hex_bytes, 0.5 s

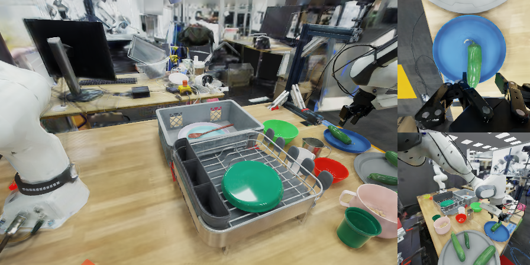R 663 422 730, 0 99 16, -97 3 -23, 57. Camera 523, 1 55 83, 100 -2 0

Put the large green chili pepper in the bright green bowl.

7FC8037FF80A80A80259A
